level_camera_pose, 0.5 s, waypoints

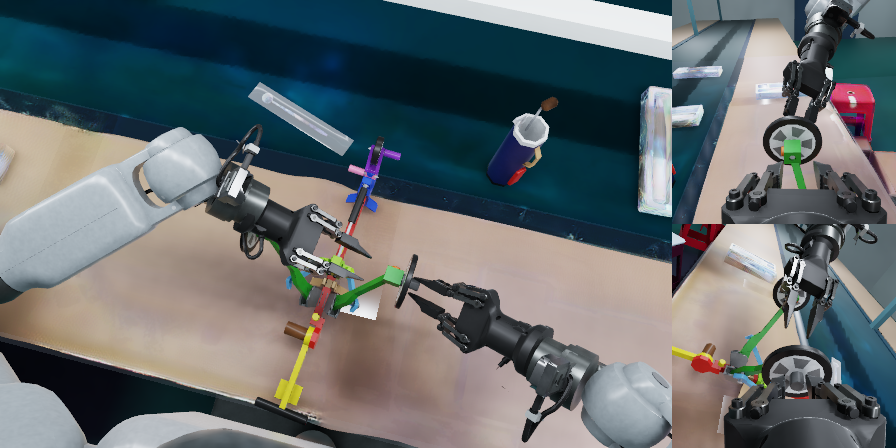R 119 835 157, -73 45 52, 29 -49 82, 25. L 36 820 187, 84 44 -33, -36 -2 -93, 36. Camera 1060, 0 96 29, 100 0 0
R530709289427545552529451582025 L509705297584544467464498407036

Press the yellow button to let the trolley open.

R543698280430549551537464586025 L482712279583544467463499407031
